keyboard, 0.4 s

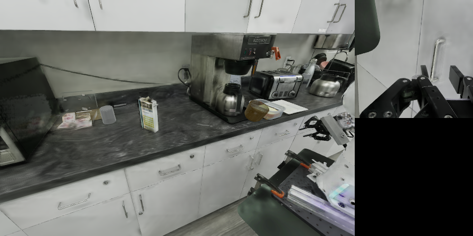R 719 467 670, -29 74 60, -35 -67 65, 36. Camera 619, 0 48 88, 100 1 0

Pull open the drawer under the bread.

> a1 f25 w31 e3
